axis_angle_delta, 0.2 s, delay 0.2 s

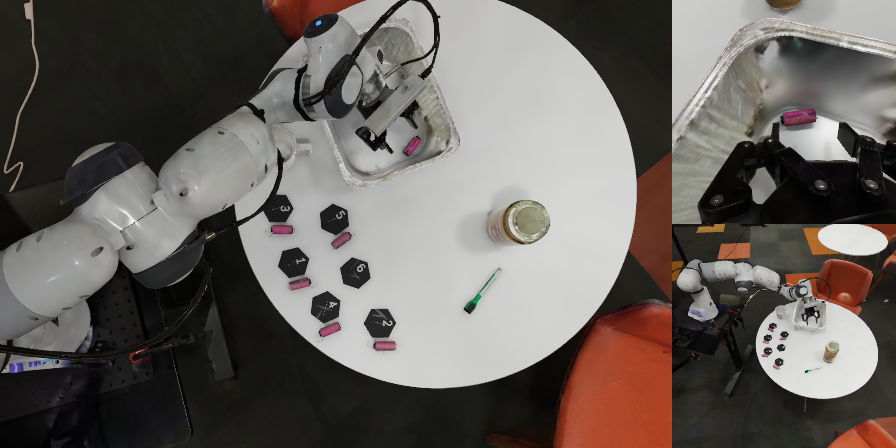R 782 175 45, 37 -51 -78, -87 -48 -10, 71. Camera 564 -71 1207, 2 9 -100, 96 -28 0

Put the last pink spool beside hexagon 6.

position: 1.2 -0.6 -1.4; rotation: 0.08 0.01 1.00 2.5; gripper: 7.0
